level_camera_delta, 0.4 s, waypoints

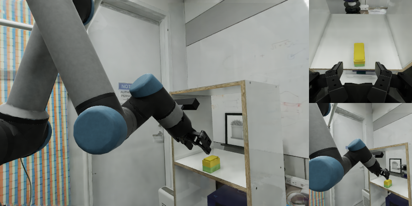R 139 142 511, 57 69 44, 60 1 -80, 62. Camera 235, 0 -3 100, 100 4 0

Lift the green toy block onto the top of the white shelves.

R557567545501497497500
